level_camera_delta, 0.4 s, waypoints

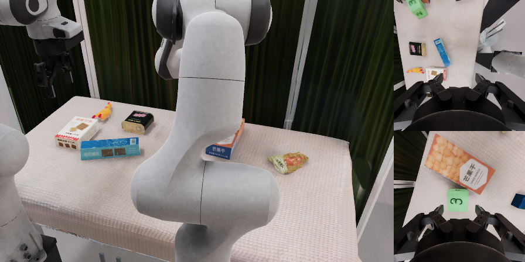R -1 671 1084, 0 100 0, 14 0 -99, 85. L -385 464 915, 2 100 -1, -23 0 -97, 85. Camera 777, 0 55 83, 100 0 0

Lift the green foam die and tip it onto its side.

R502533509500501500500
